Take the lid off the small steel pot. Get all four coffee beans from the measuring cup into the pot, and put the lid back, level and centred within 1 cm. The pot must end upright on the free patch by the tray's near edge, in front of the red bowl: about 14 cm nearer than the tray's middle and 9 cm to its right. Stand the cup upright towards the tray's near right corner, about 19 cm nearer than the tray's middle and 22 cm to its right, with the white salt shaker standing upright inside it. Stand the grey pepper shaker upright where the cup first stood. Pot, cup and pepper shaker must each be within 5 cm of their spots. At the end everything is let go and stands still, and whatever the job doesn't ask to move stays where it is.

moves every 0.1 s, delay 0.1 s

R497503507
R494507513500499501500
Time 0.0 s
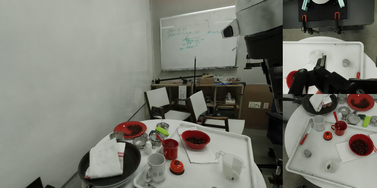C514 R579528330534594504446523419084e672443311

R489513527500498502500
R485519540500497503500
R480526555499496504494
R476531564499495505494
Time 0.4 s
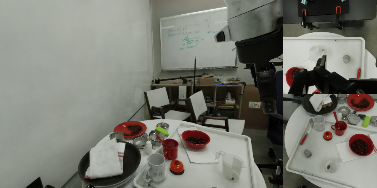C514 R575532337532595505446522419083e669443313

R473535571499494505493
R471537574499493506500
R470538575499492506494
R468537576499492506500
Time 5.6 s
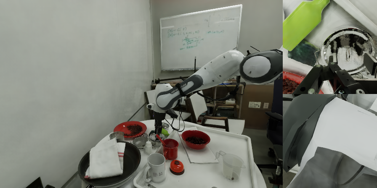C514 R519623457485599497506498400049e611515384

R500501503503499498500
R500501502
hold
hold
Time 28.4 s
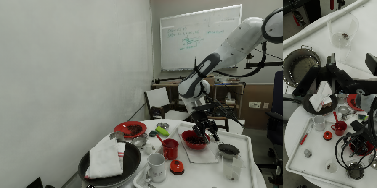C514 R586607406524570433406500466055e624480379

hold
hold
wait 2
R505508492
R508514486
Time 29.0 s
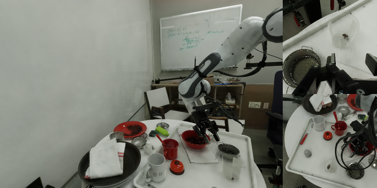C514 R586607406524571433406500466055e624480379

R510517482
R509516482
R506513484
R504510486
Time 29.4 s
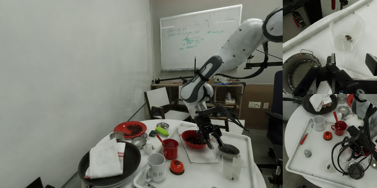C514 R589612402525570434406502466055e624479378

R502508488
R501506490
R500505491
R499505492
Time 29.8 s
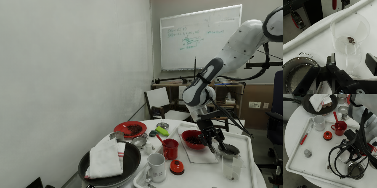C514 R591615399526571434406502466055e623479378

R499505492
R498504493
R498503494499500502460
R497501496499500502460
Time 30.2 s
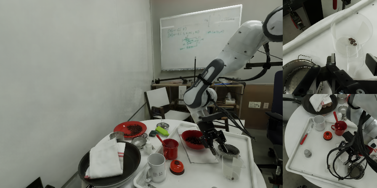C514 R592617397526571434406503466053e623479378

R496500497499500502460
R496499498499500502460
R496499498499500502467
R496499498499500502474
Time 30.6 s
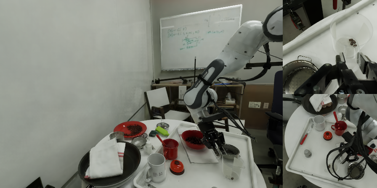C514 R592617396526571434406503466026e623479378

R497499499499500502474
R497499499499500502474
R498499499
hold
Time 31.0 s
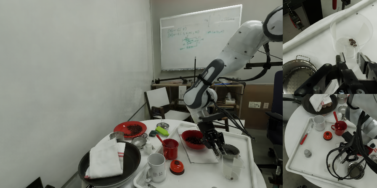C514 R591617396525571434406501465026e623479378

hold
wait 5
R500493500
R500486500
R500477500500498501490
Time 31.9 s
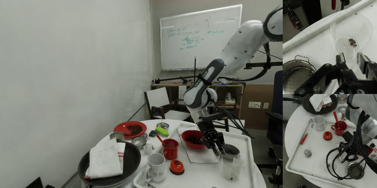C514 R591616396525571434406500465026e623478377

R501470500500496502490
R502472499502489506490
R503476498503483510490
R505481499505476513490
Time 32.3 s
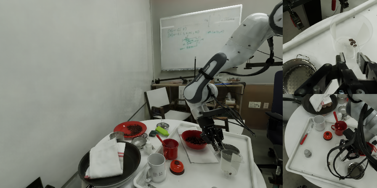C514 R590610397524573436408495461026e625474375

R506485500507472515490
R507487502509470516490
R507487502509469516490
R507487503509468517490
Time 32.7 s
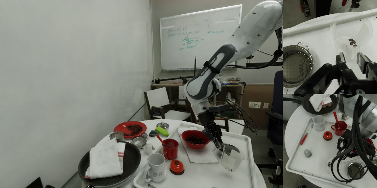C514 R589605397526580446423484439026e628467369

R506487504509468517490
R506487505509468518490
R506487505509468518490
R506486505509468518490
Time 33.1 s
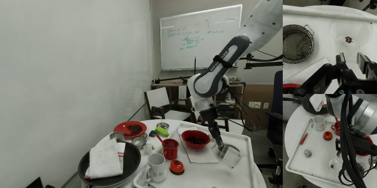C514 R589603397524588459446477419026e632460363

R506486506509468518490
R506486507509469518490
R505486507510469518490
R505486508510468518490
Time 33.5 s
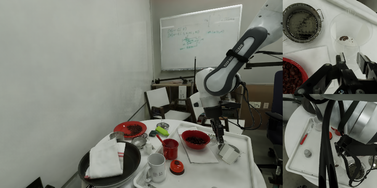C514 R589600399515595474482476405026e639453356

R504485507509468518490
R502485507509469517490
R500484506508470518490
R499485506507473517490
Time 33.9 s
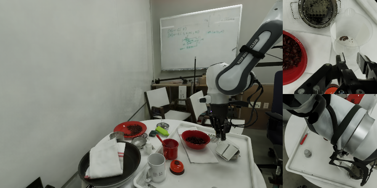C514 R590597401503599485516484403026e644449350

R498486506507475515490
R498487506506479513490
R497489506505482511490
R496491505504487508490
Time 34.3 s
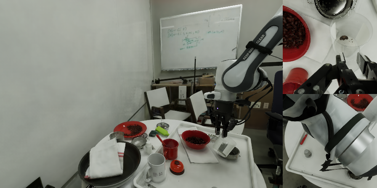C514 R590594402491599489540494409026e648447345

R496492505503490506490
R495494504502493504490
R495495504502496503490
R495496504502497502490
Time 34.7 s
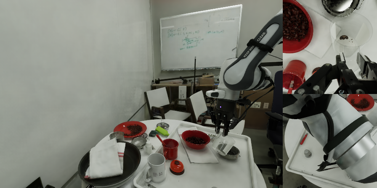C514 R591592403486599490548498412026e649446344

R495496503
R494496503
R494496503
R495497503
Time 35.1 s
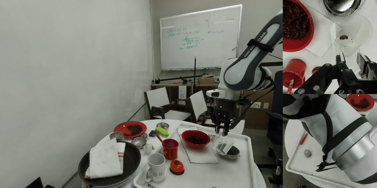C514 R590592403486599491550499413026e649446343

R496498503
R498499503
R498500502
R498500502
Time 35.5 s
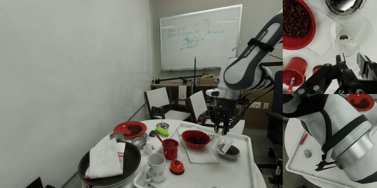C514 R590591403485599492550500414026e650446343

R498500501
hold
hold
hold
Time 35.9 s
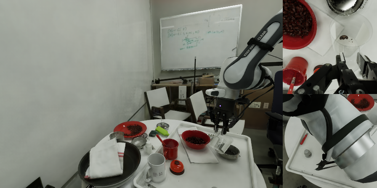C514 R590591403485599492550501414026e650446343

hold
R502503501497500502490
R504504502496500505490
R508507505493500510490
R513509506491500513490
R518511510488499518490
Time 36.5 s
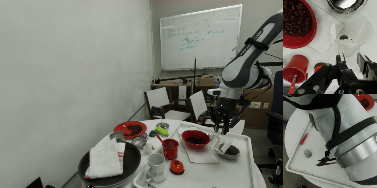C514 R590592404478597489550501413026e650446344

R521512512486499522490
R523509516485499526490
R525507519484499528490
R523504519485499527490
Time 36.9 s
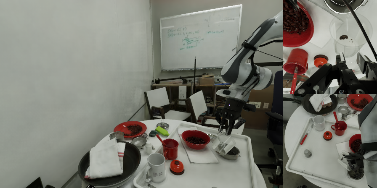C514 R597593406457587476550500413026e653448351

R521503518486499525490
R517503514487499522490
R513504511488499519490
R511504509489499517490
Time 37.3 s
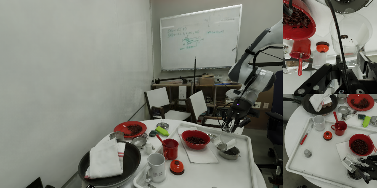C514 R604593411437569465550501413026e658453363

R511505508490499515490
R512506508490499515490
R514506507490499515490
R515507507489499515490
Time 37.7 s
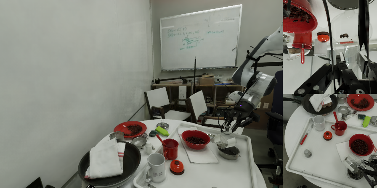C514 R607593414428556460550501413026e662458371

R516509507489499515490e528534536
R516510506489499514490e530536534
R517511504490498514490
R515510501491497511490
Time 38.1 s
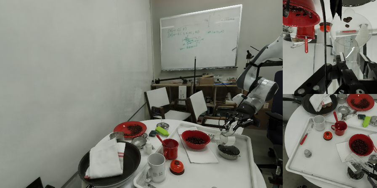C514 R611593418418538457547502412026e669466381

R512510499493496508490
R507508496495495504490
R504506494496495501490e510513508
R503504492497495500490e508507504
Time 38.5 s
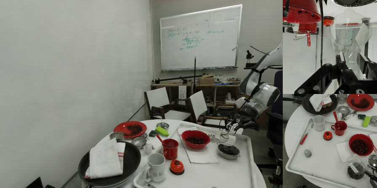C514 R613595420415528456546502411026e674473387

R504503491497495499490
R507505492497496498490
R507506491496496497490
R505505493496497498490
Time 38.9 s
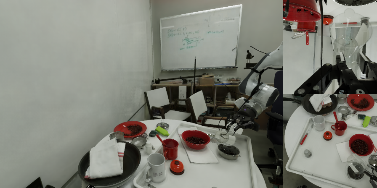C514 R613595419415527454548503413026e676474387

R502503495497498498490
R501501498
hold
hold
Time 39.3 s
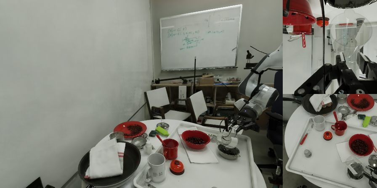C514 R614596418417528452550500414026e676475388

hold
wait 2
R497498498502500497490
R494497496504500494490
R489494493508500487490
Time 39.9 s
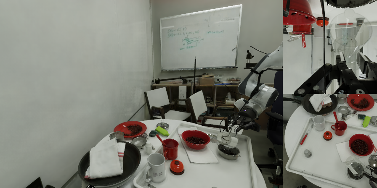C514 R614596418417528451550499414026e676474387

R485493490511501481490
R479490484515501473490e468442447
R476486480518501468490e461436433
R476486477521501464490
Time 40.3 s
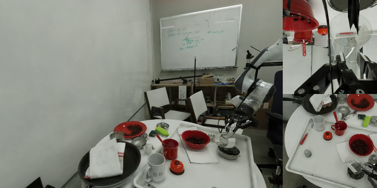C514 R609596418423544454551499414026e671467381

R479487474523501462490
R485489476524501461490
R491491478524502461490
R502490488524503461490
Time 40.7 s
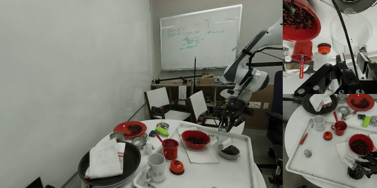C514 R599593413446577466551498414026e659453364

R510489498523505462490
R519488511523507463490
R523489518521509466490
R520491517517508476490
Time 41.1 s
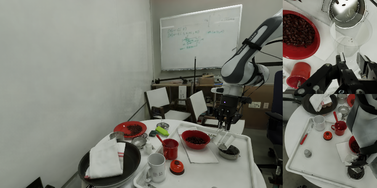C514 R600591413482597486549496413026e653447350

R521498520515508477490
R517501516512506484490
R518506522513507479490
R522515530513508474490
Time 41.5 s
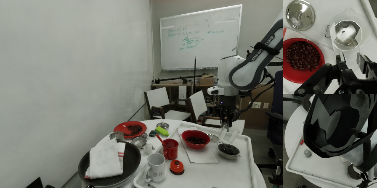C514 R607591419507600501543498410026e652447349

R527523538514509468490
R532532546513510466490
R535538551513511465490
R528543543511509467490
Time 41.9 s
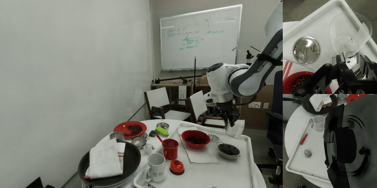C514 R618595429540591514534500406026e648452357

R519547534510506469490
R506547521506503478490
R498546511504501486490
R495537506502500493490
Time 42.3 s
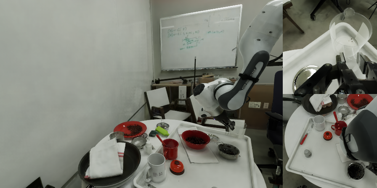C514 R626607438565574519528500404026e637465372

R497527504501500497490
R498517503
R498511502
R497507500
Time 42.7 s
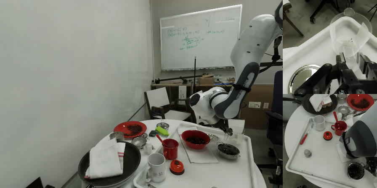C514 R626615439568571519527500404026e632472378

R497505498
R497504498
R497503497
R497503497
R497503497
R497503497
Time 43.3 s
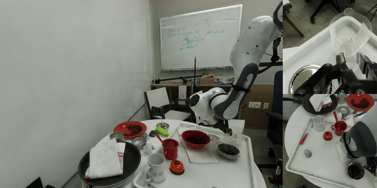C514 R626616440568571519527500404026e631473378

R498503497
R499502498
hold
hold
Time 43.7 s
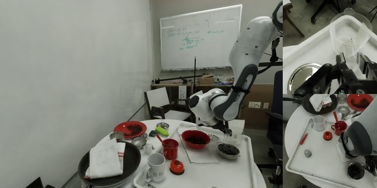C514 R625616440568570520528500404026e630473378

R500501499500500501520
R500500499500500500520
R500500498500500500520
R500500498500500500513
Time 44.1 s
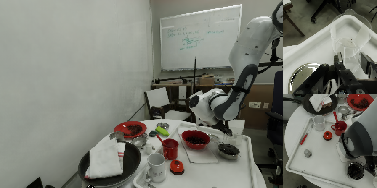C514 R625617440568570520528500404037e630473378

R500500498
hold
hold
hold
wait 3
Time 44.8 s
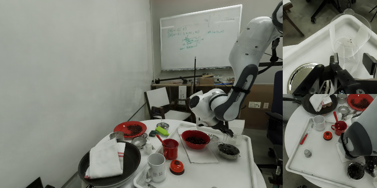C514 R625617439568570520528500404046e630473378

hold
R495494499500500500508
R490489497500500500508
R482481496499501504506
R476474494498503508500
R473471502497505515500
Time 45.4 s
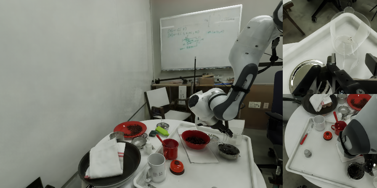C514 R622615439567572520528501404054e631472377

R473472510495506522500
R481480522493507528500
R489488531492507531500
R493495535492507532500
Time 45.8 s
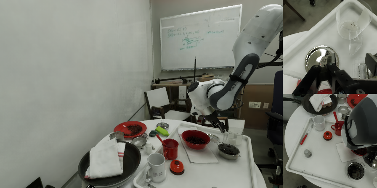C514 R613609441554583515522504402054e635467374

R493500536493507533500
R491508531494506531500
R489514528494505528500
R489522518495504524495
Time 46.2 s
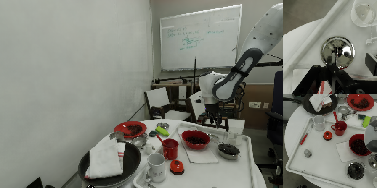C514 R611609453521598505510503401054e647466379

R489528511495503520495
R490528507496501514494
R491524505497500508500
R491515505498499505500
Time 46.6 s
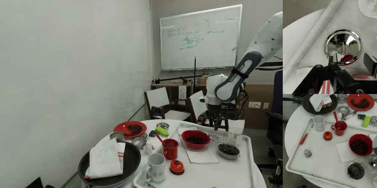C514 R610616456504600501505501400049e654470384

R491507505499498503500
R493502506499498503500
R495500506
R496500506
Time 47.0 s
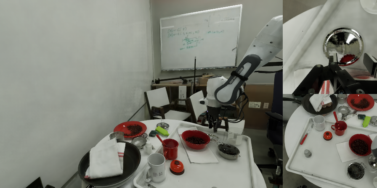C514 R609618455502600501505501400048e654472386

R496501505
R497501504
R499502503
R500502501
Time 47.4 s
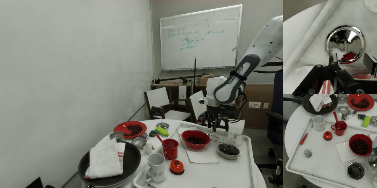C514 R608618457500600501506501400048e654473386

hold
hold
hold
hold
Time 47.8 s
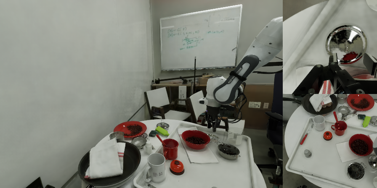C514 R608619457499600500507500400048e655473387

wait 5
R501504500
R501510500
R501520500
R501529500
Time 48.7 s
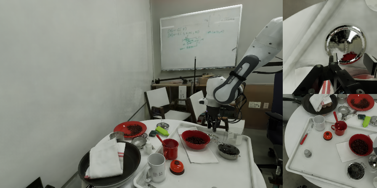C514 R608619456500600499507499400048e655474387

R501533502
R499534505
R498529506
R498523507
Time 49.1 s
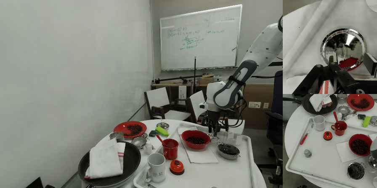C514 R609627455500600497506497400048e654478390

R498515507503500499500
R499509507503500499500
R499505507504500499500
R500504506503500499500
